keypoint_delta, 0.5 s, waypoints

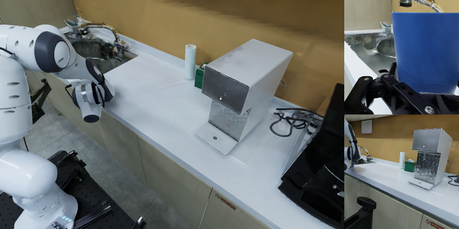R -460 664 959, -26 0 97, 97 0 26, 76. Camera 751, 0 71 70, 100 0 0

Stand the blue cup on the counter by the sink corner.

R500516501496498500505499501
